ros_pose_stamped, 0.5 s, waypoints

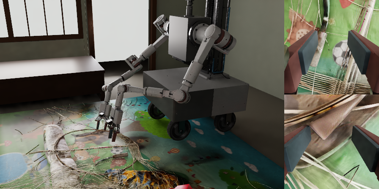R 610 -135 17, 33 36 -87, 75 -67 0, 54. L 609 214 128, 23 6 -97, 22 -98 -1, 40. Camera 941 1682 960, -32 -88 -34, -94 34 0
right_pose: {position: {x: 0.6101, y: -0.1345, z: 0.0173}, orientation: {x: -0.883, y: -0.395, z: -0.232, w: 0.102}}
right_gripper: {position: 0.0536}
left_pose: {position: {x: 0.6094, y: 0.2135, z: 0.1279}, orientation: {x: -0.987, y: -0.107, z: -0.121, w: 0.016}}
left_gripper: {position: 0.0401}

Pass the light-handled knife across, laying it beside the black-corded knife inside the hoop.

right_pose: {position: {x: 0.6124, y: -0.1391, z: 0.0178}, orientation: {x: -0.897, y: -0.360, z: -0.236, w: 0.094}}
right_gripper: {position: 0.0543}
left_pose: {position: {x: 0.6094, y: 0.2161, z: 0.1272}, orientation: {x: -0.987, y: -0.105, z: -0.120, w: 0.019}}
left_gripper: {position: 0.0419}
